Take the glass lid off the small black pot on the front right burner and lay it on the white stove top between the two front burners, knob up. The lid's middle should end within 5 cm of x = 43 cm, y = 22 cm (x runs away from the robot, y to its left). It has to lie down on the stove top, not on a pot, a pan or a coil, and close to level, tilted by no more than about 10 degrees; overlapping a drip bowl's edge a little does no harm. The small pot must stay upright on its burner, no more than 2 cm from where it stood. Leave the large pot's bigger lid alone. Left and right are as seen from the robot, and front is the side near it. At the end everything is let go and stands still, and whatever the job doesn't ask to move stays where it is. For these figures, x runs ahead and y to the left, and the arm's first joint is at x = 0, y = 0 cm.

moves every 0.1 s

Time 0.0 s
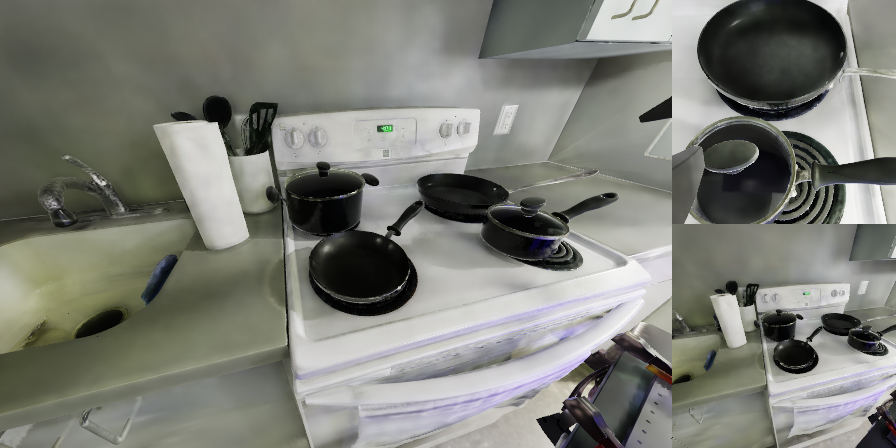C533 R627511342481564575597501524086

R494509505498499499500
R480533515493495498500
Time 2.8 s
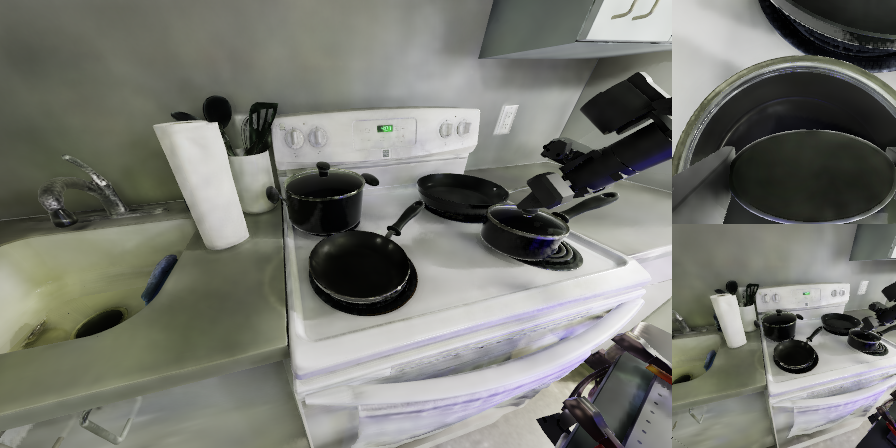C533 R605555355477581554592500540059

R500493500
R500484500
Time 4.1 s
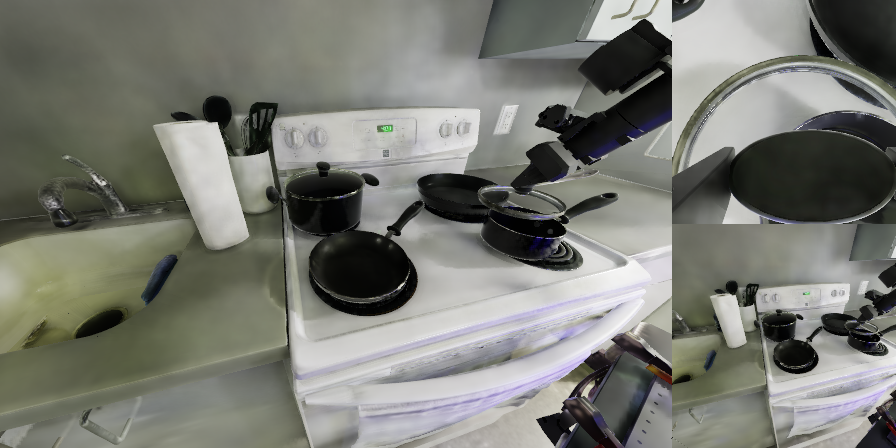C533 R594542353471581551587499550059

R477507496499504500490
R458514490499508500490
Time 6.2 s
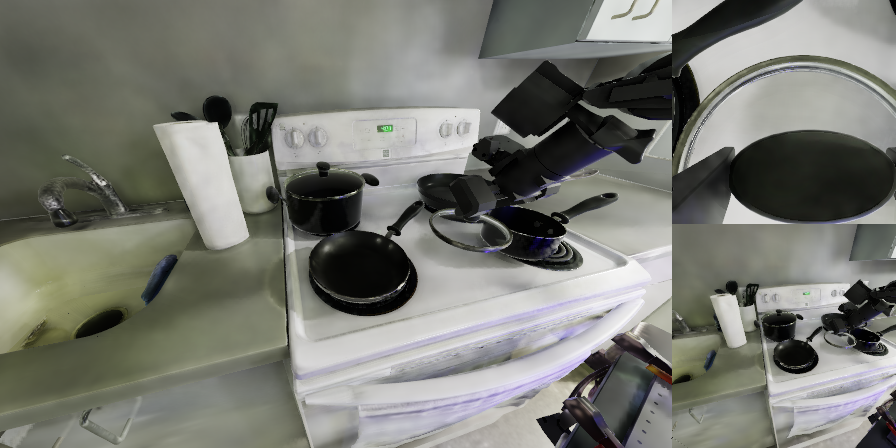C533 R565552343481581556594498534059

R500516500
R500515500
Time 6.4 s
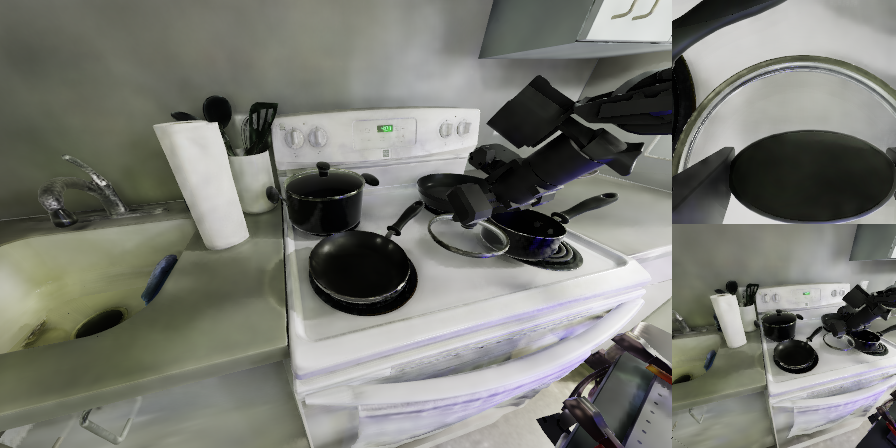C533 R565556343482581556594498534059

R500514500
R500514500
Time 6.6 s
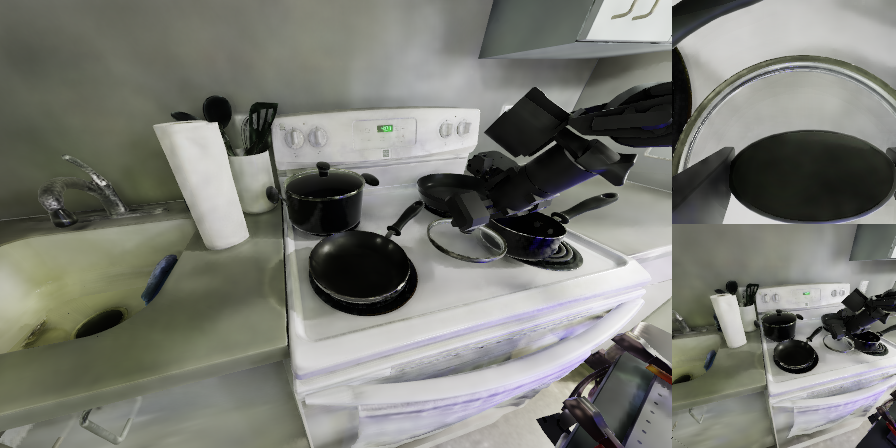C533 R565558343482581556594498534059

R501513500
R501513500
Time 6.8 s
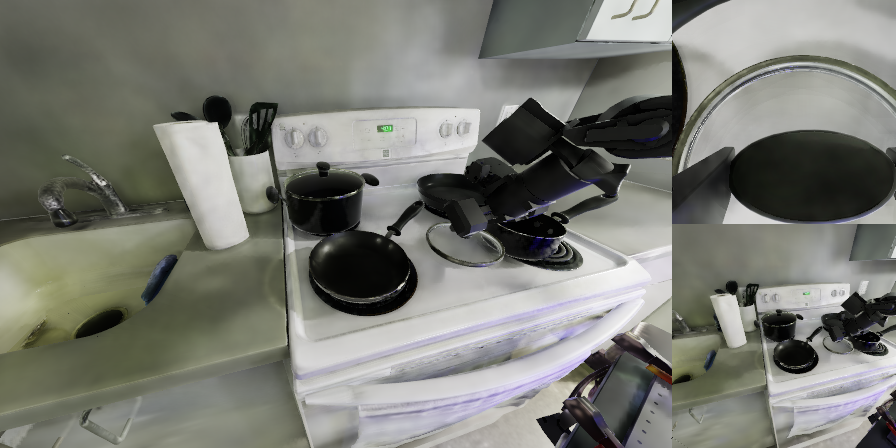C533 R565561343481581556594498534059

R501514500
R500514500
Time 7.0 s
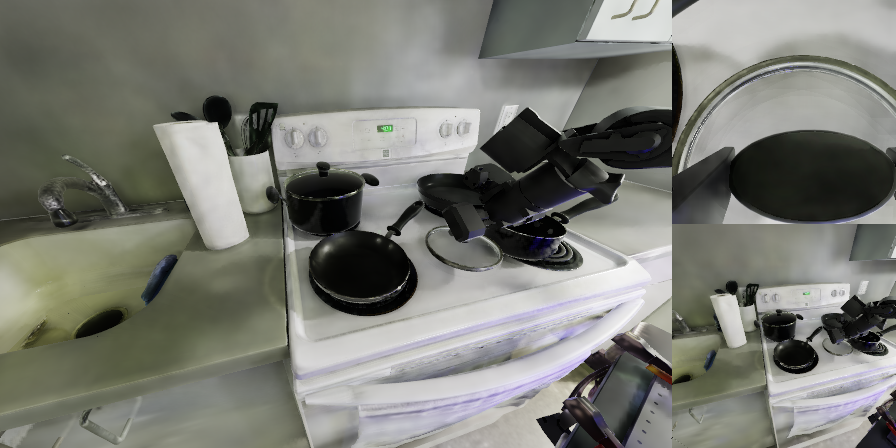C533 R565564343481581556594498534059

R500514499
R500515499
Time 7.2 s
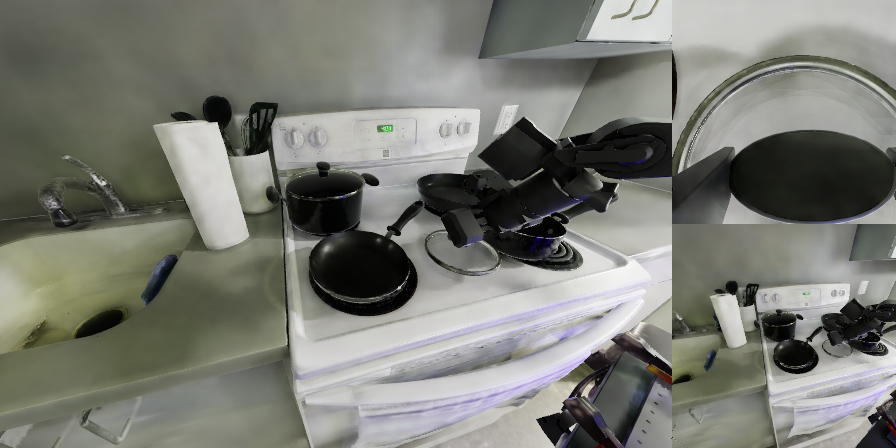C533 R565567343481581556594498534059

R500515500
R500513500
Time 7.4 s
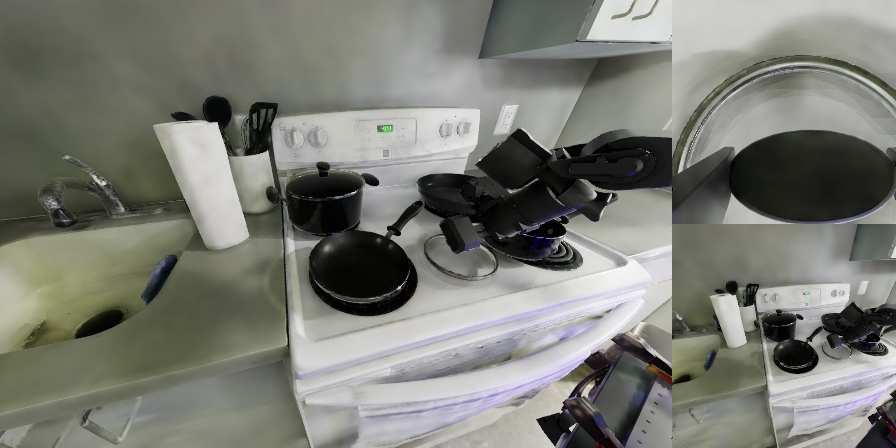C533 R565570342482581556594498534059

R500509500
R500507499
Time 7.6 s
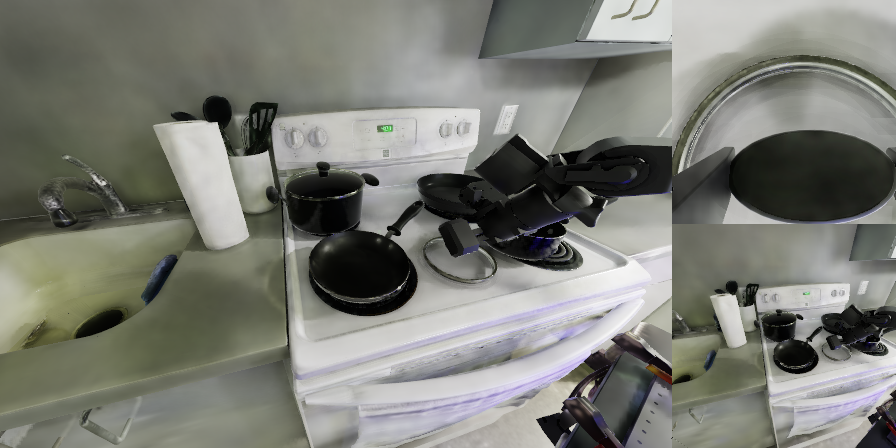C533 R565572342482581556594498534059

R501505500
R500505500
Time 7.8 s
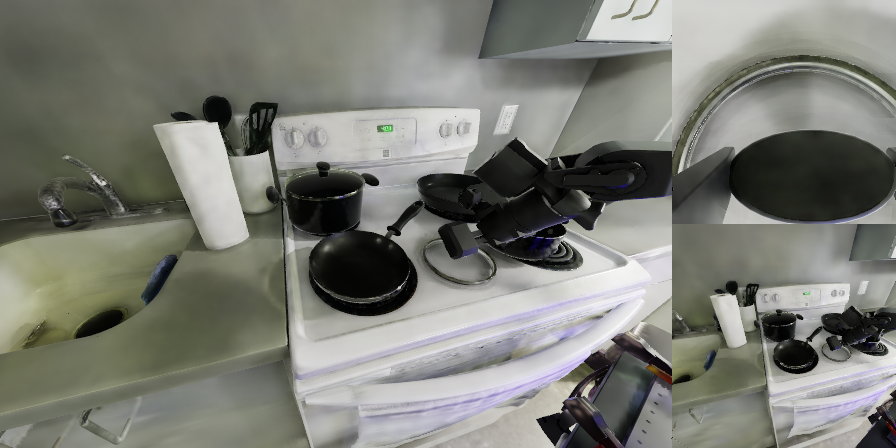C533 R565573342481581556594498534059

R500502500500500500528
R501501500500499500528
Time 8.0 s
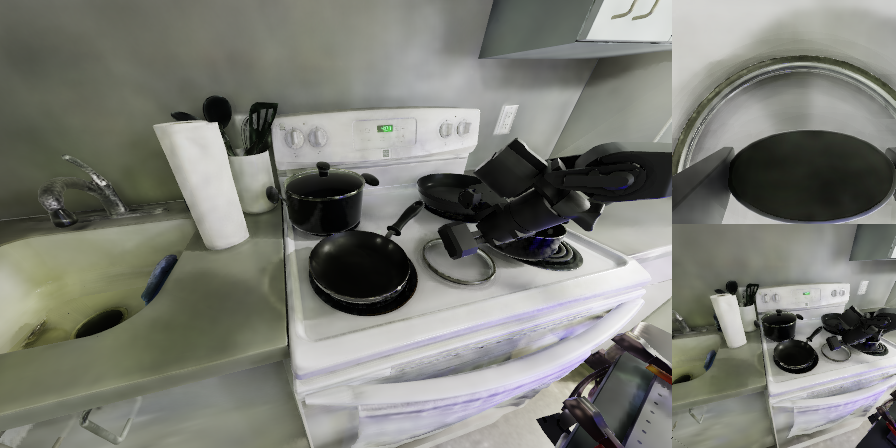C533 R565573343481580556594499534059

R501501500500500500526
R500501499500500499506
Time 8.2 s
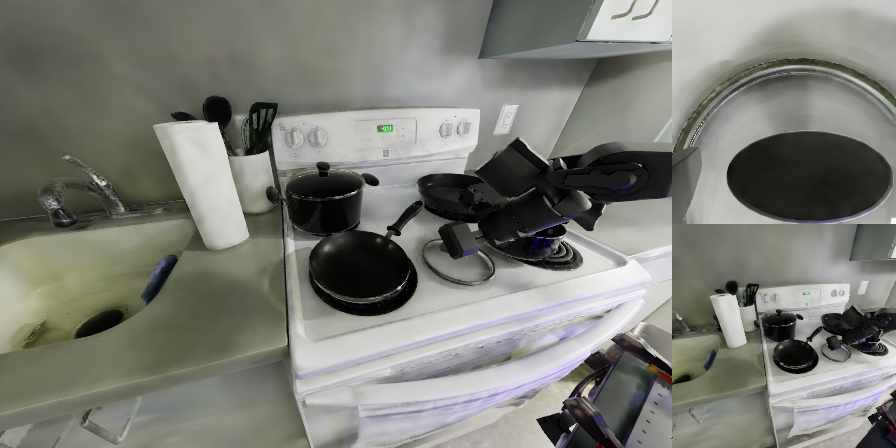C533 R565572343481580557594498534087

hold
hold
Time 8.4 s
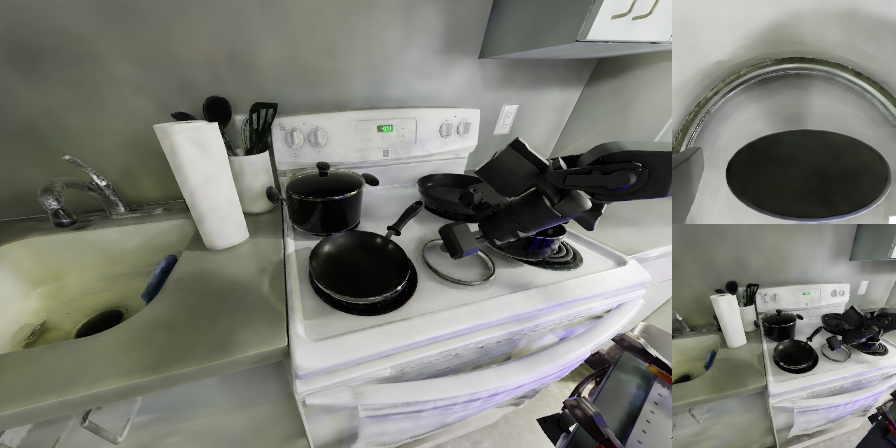C533 R565572343481580556594498534086

hold
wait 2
R502494495
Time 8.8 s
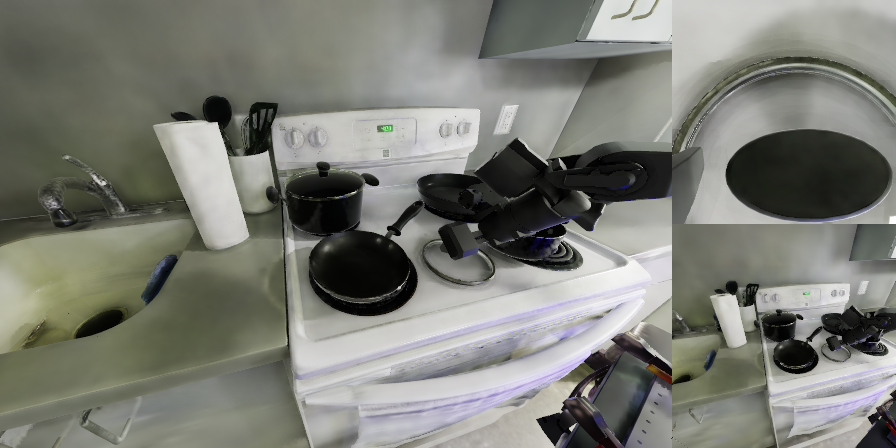C533 R566572342482581556594498534086

R503487489
R506474481
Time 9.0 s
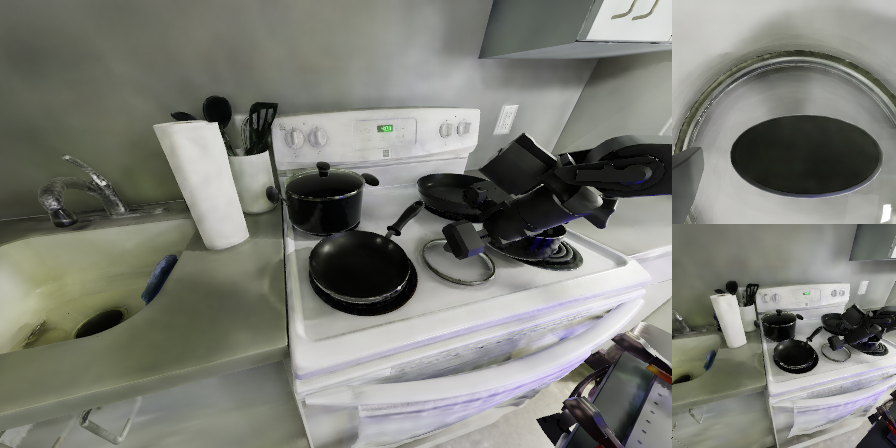C533 R566569340482581556594497534086

R508465476
R511458471
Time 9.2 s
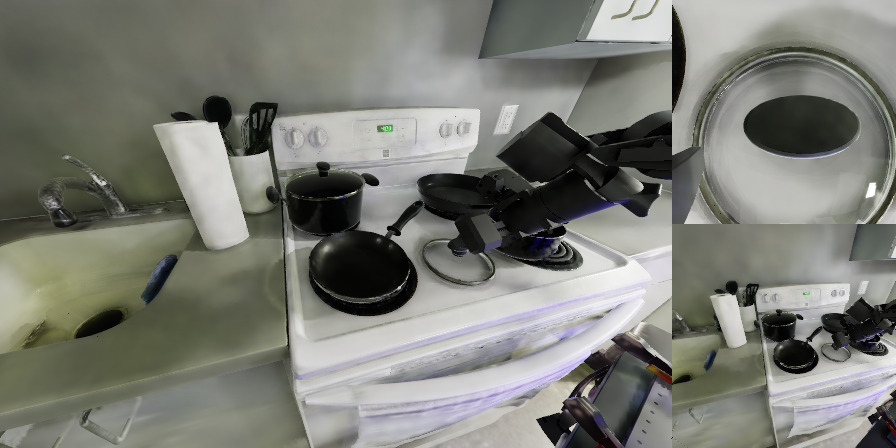C533 R568562335482581556594497534086

R512456469
R507473481
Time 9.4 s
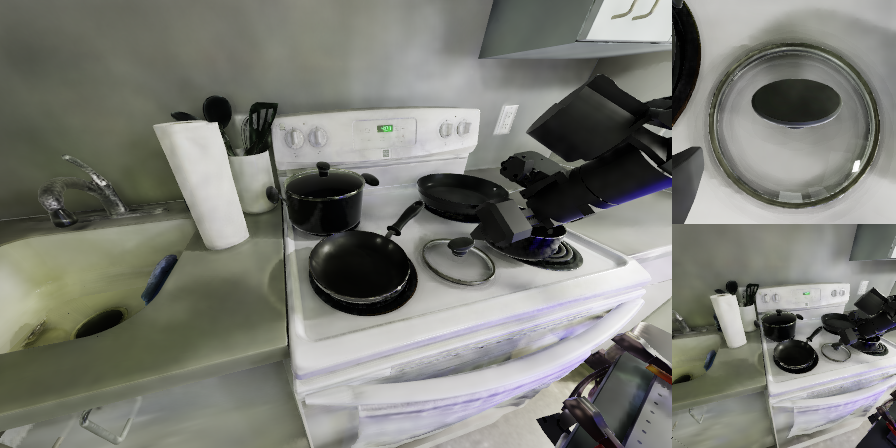C533 R570555330482581556594497534086

R503491494
hold
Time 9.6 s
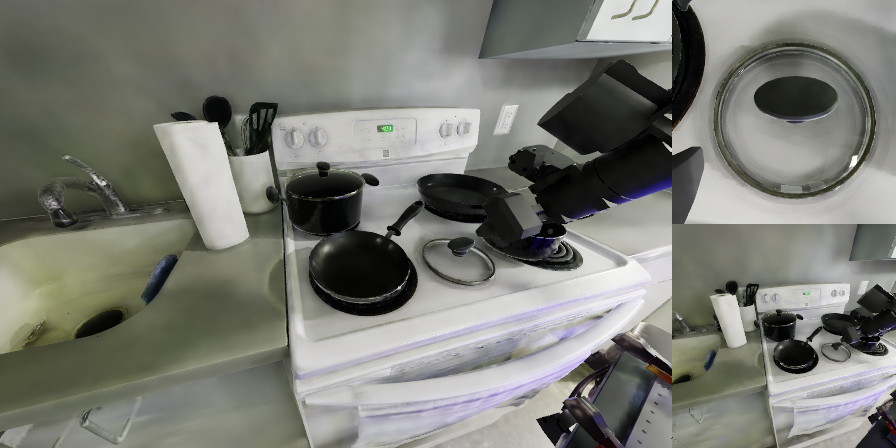C533 R570553328481580557594498534086

hold
hold
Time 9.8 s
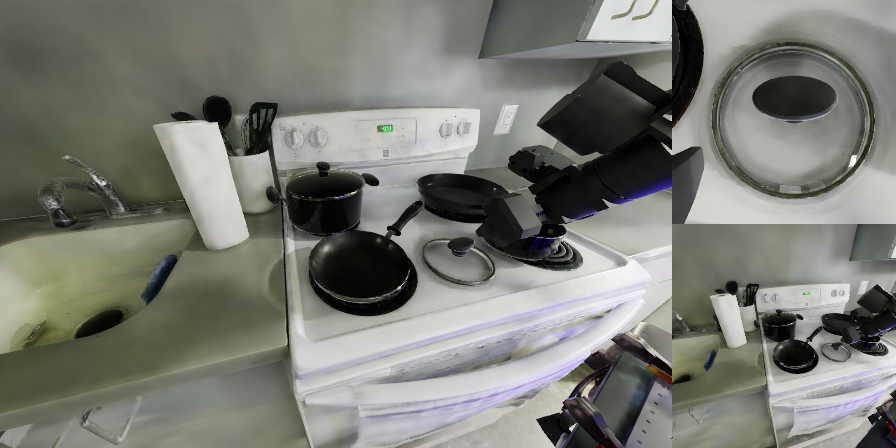C533 R570553328482580557594498534086

hold
hold
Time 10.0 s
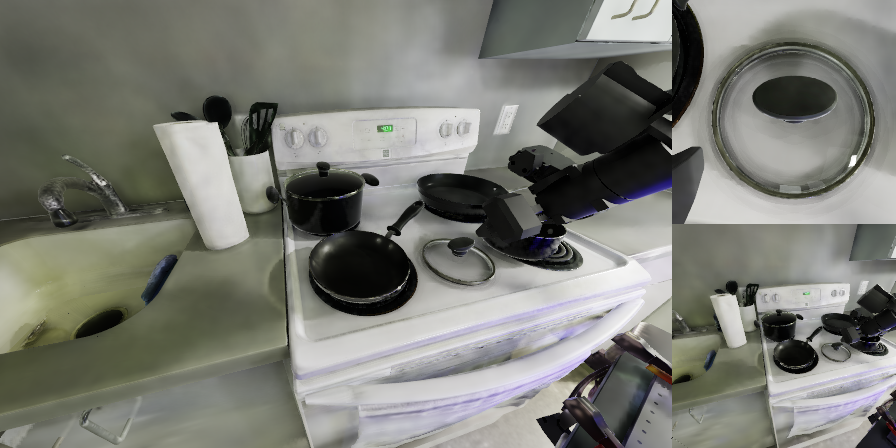C533 R570553328482580557594498534086

hold
hold
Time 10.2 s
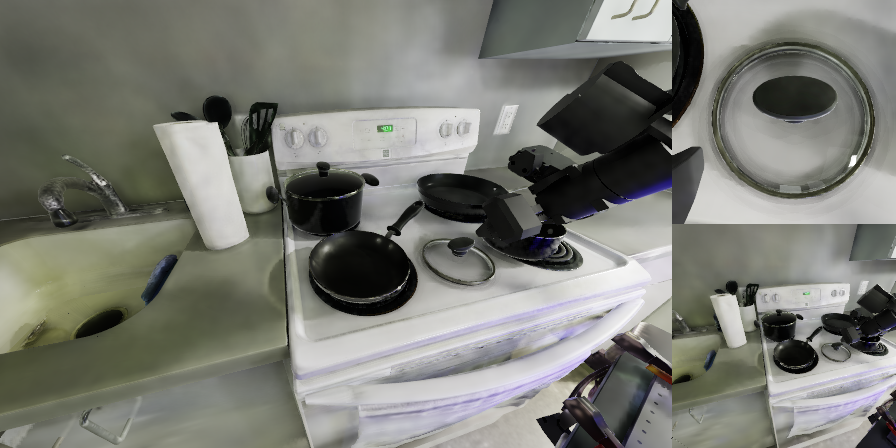C533 R570553328482580557594498534086

hold
hold
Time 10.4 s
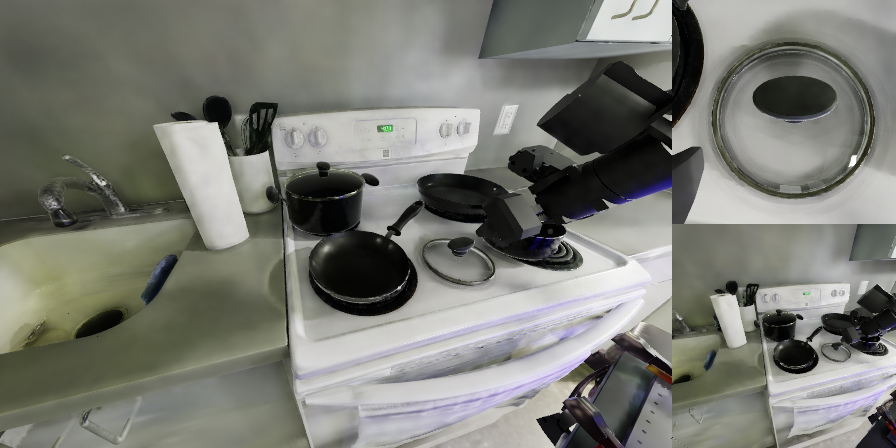C533 R570553328482580557594498534086

hold
hold
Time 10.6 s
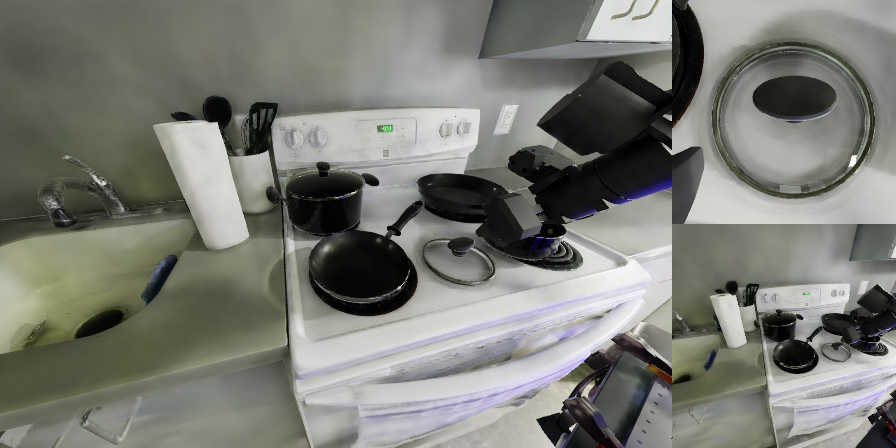C533 R570553328482580557594498534086

hold
hold
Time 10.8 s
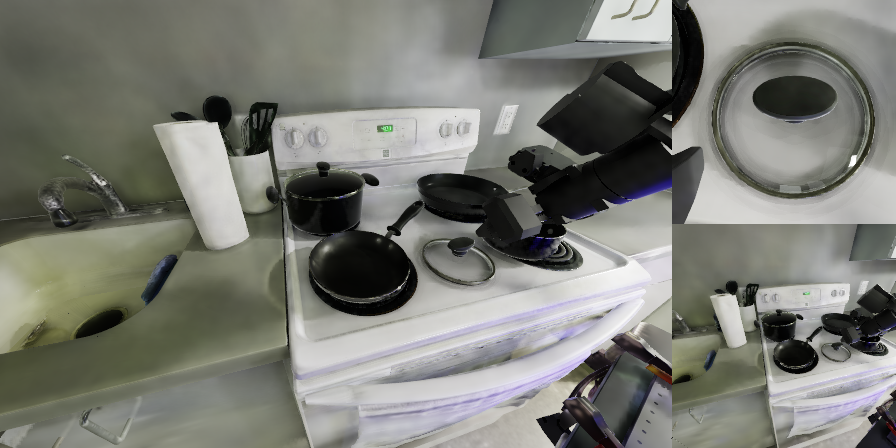C533 R570553328482580557594498534086

done
